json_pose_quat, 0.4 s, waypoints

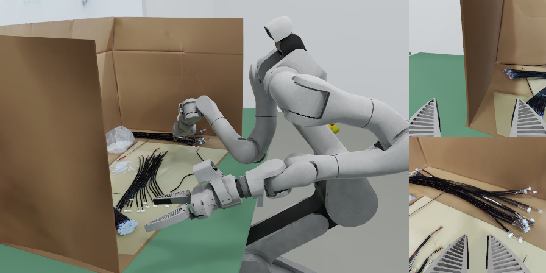R 361 -593 79, 22 -75 -63, -96 -29 1, 31. L 352 258 176, 94 -1 -34, -1 -100 1, 119. Base. Camera 186 1138 718, 3 -94 -34, -100 -3 0
{"right": {"position": [0.361, -0.593, 0.079], "rotation": [0.260, 0.726, -0.536, 0.343], "gripper": 0.031}, "left": {"position": [0.352, 0.258, 0.176], "rotation": [0.005, 0.818, -0.001, 0.576], "gripper": 0.119}, "base": [0.000, 0.000, 0.000]}

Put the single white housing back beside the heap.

{"right": {"position": [0.327, -0.645, 0.053], "rotation": [0.309, 0.606, -0.683, 0.265], "gripper": 0.032}, "base": [0.000, 0.000, -0.001]}
